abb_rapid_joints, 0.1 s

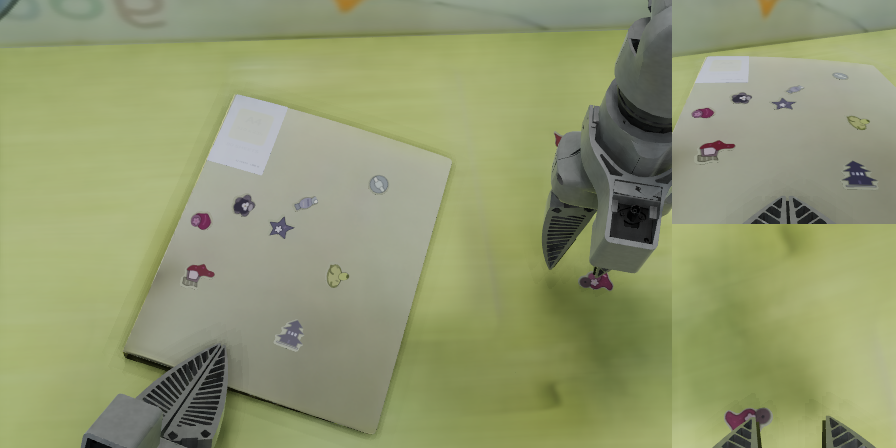R joints 42 -51 -135 -110 -8 19 57, 438 -201 50, 1 0 -100, 26 97 1, 35. L joints 128 12 -5 -137 -3 12 -19, 362 147 28, 83 -37 -42, -41 -91 0, 0. Camera 34 55 817, 51 -3 -86, -6 -100 0
T_ROB_R: MoveAbsJ [41.7,-50.9,-135.0,-109.7,-8.3,19.1,56.9], vmax, fine, tool0;
T_ROB_R: g_MoveTo 34.7;
T_ROB_L: MoveAbsJ [128.5,11.8,-4.9,-136.8,-2.7,11.9,-18.6], vmax, fine, tool0;
T_ROB_L: g_MoveTo 0.0;

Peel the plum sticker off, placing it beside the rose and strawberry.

T_ROB_R: MoveAbsJ [40.0,-45.1,-132.2,-109.1,-4.7,14.5,58.1], vmax, fine, tool0;
T_ROB_R: g_MoveTo 30.3;
